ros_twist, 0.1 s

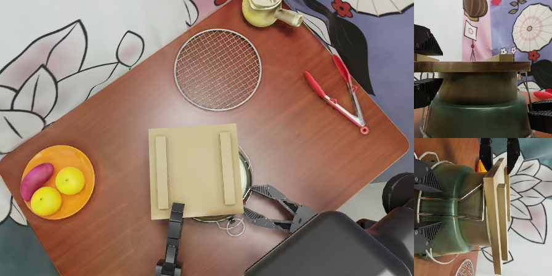R 160 -62 61, 86 46 -19, 47 -88 0, 46. L 247 89 148, 71 -71 0, 0 0 -100, 36. Camera 216 31 920, 16 -12 -98, -61 -79 0

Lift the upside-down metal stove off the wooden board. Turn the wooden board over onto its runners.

right_twist: {linear: {x: 0.000, y: -0.003, z: -0.003}, angular: {x: 0.00, y: 0.00, z: 0.00}}
right_gripper: {position: 0.001}
left_twist: {linear: {x: 0.000, y: 0.000, z: 0.000}, angular: {x: -0.01, y: 0.02, z: 0.01}}
left_gripper: {position: 0.000}
